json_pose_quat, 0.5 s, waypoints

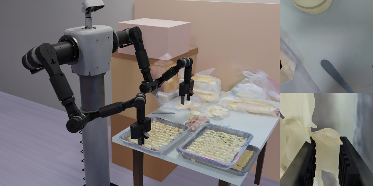R 469 -130 37, 0 1 -100, -6 -100 -1, 17. L 473 420 122, -3 -1 -100, -3 -100 1, 80. Camera 1325 -1425 912, -52 78 -34, 83 56 0
{"right": {"position": [0.469, -0.130, 0.037], "rotation": [0.004, -1.000, 0.029, -0.001], "gripper": 0.017}, "left": {"position": [0.473, 0.420, 0.122], "rotation": [0.005, 1.000, -0.013, -0.017], "gripper": 0.080}}

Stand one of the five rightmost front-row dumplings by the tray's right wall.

{"right": {"position": [0.469, -0.130, 0.031], "rotation": [-0.001, -1.000, 0.030, 0.000], "gripper": 0.016}}
